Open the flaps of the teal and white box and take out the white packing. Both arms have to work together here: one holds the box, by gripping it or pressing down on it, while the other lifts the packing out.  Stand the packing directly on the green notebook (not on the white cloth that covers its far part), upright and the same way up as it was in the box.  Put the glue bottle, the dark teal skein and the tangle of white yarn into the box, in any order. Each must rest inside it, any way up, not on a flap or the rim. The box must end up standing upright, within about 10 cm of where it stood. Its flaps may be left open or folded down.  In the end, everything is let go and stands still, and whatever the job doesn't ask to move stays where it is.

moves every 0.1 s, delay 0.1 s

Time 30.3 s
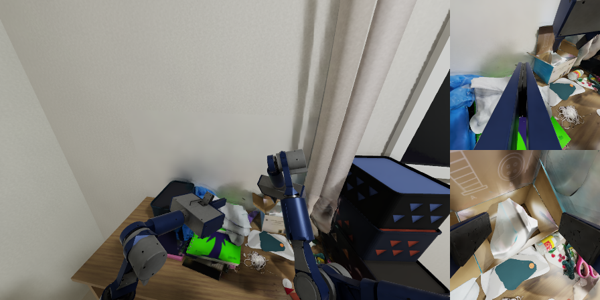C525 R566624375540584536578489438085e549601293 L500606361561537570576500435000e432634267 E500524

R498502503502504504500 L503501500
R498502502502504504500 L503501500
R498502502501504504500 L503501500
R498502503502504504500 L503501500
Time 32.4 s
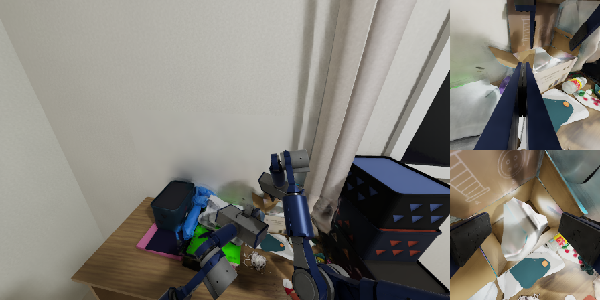C525 R565626377535587535572500430085e548600294 L537623365560536572577499437000e444630265 E500524

L509502498e503498500
hold
hold
hold
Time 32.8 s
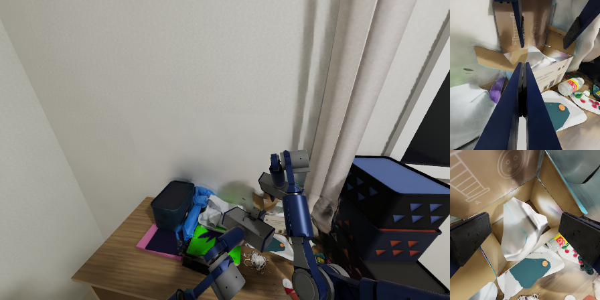C525 R565626377534587535572500430085e548600294 L541625365560535572577500436000e446629265 E500524

hold
R501501501 L500500500500500500506
R502503501
R502503501
R502503501 Le507498492
R502502501 Le509498491
R502502501 L501500500
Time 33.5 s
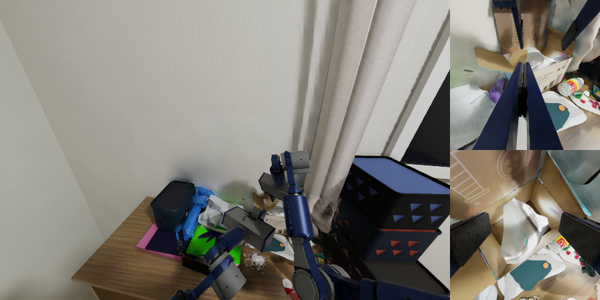C525 R565626378534587536572500430085e548601294 L541624365560535572577500436000e447629264 E500524

R502503502500499500500 L502501502
R502503502 L503501503
R502503501 L503501503
R502502501 L502501502e510496492
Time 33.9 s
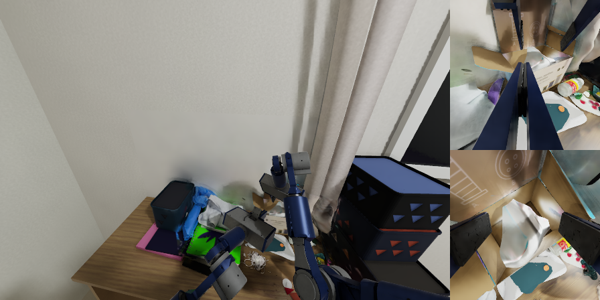C525 R566628378534587536572501431085e549601294 L542625365560535572577499436000e448628264 E500524

R502502501 L502501502e510496491
R502503501500499500500 L502502502
R502503501 L502501503
R503503501 L503501503
